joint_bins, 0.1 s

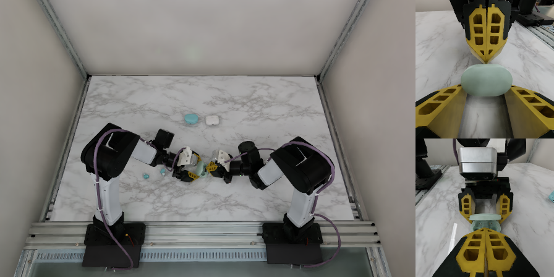R joints 34 106 24 50 -43 -24, 235 -16 39, 15 91 -39, 99 -16 1, 0. L joints -25 115 42 12 59 57, 241 22 12, -15 -89 -44, -99 17 0, 57. Camera -164 1 956, 50 -1 -86, -1 -100 1

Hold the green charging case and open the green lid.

128 129 128 130 127 129 0 128 128 128 128 128 128 146
